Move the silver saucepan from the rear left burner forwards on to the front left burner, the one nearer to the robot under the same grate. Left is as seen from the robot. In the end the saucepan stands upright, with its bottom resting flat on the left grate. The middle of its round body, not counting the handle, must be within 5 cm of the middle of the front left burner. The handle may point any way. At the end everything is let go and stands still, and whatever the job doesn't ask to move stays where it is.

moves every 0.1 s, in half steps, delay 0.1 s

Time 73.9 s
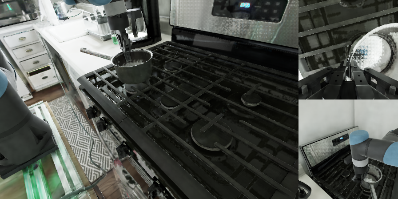C537 R469572408506599490539489409004

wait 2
R500506500
R500508500
R500508500500500500521
R498506499500500500521
R500500500500500500521
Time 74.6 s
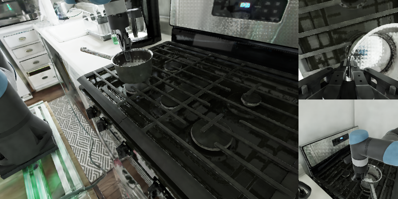C537 R469572408506599490539489409016

R500500500500500500509
R500494500
hold
hold
hold
R500496500500500500513
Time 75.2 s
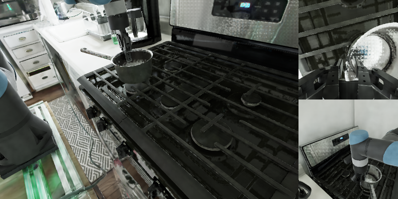C537 R469572408506599490539489409025

R500492500500500500513
R499472502500500500523
R497454505500500500511
R497412511500500500535
R496384514500500500525
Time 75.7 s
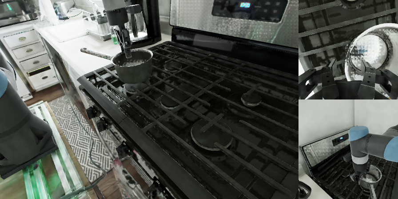C537 R469565408505599490539488409050

R496388514501500498535
R494418510501500498522
R498460507502500499510
R499480504
R501496502
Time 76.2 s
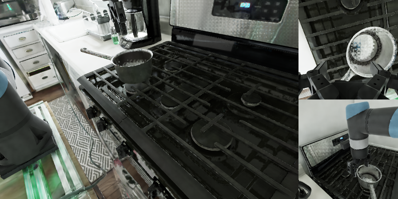C537 R468549410505599490539489409085

hold
hold
hold
hold
hold
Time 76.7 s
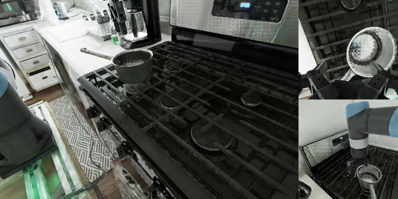C537 R468549410506599490539489409085

hold
hold
hold
hold
hold
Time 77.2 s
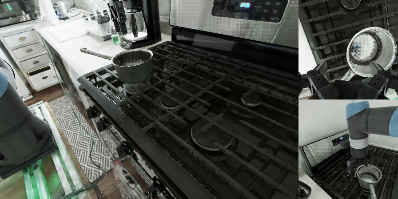C537 R468548410506599491539489409085

hold
hold
hold
hold
hold
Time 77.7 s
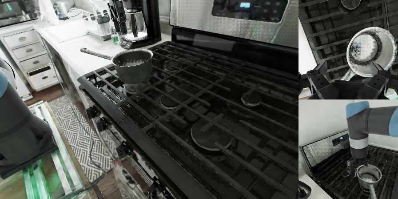C537 R468548410506599491539489409085

done
